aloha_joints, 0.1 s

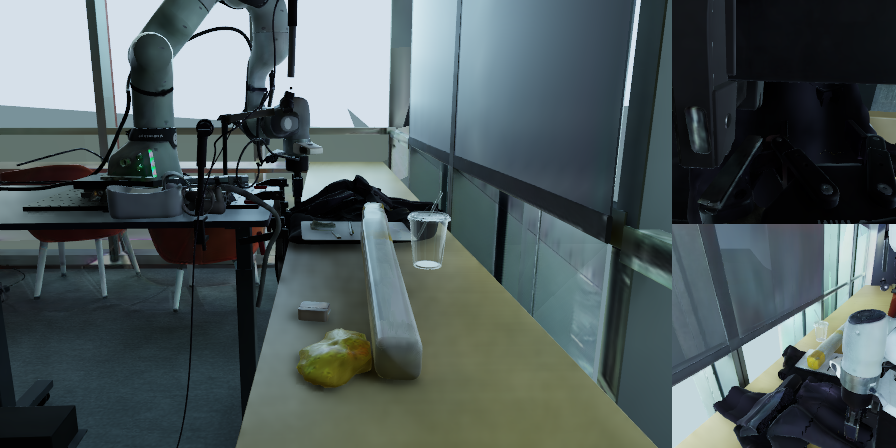R joints 23 38 1 -140 -23 178 41, 383 208 35, -1 0 -100, -9 100 0, 61. Camera 512 -1566 365, 0 98 -22, 100 0 0
[0.401, 0.663, 0.013, -2.443, -0.408, 3.108, 0.724, 0.69]

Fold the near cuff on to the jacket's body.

[0.405, 0.677, 0.006, -2.437, -0.412, 3.116, 0.720, 0.69]
